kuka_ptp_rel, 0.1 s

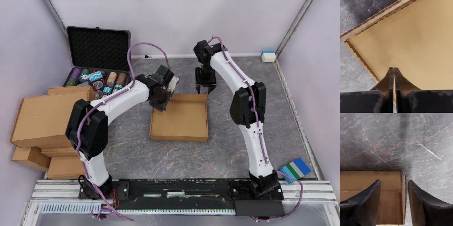R joints 21 141 136 -76 4 23, 443 -125 85, 16 -1 -99, -3 -100 0, 41. L joints -35 108 85 -44 -3 -5, 338 74 100, 33 -18 -93, -49 -87 -1, 0. Camera -110 12 852, 49 3 -87, 1 -100 -3

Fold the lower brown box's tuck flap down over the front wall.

R: PTP_REL {A1 0.01, A2 0.02, A3 0.07, A4 -0.05, A5 0.00, A6 0.01}
R: GRIP(39.7)
L: PTP_REL {A1 -0.22, A2 -0.70, A3 -1.49, A4 1.09, A5 0.35, A6 0.45}
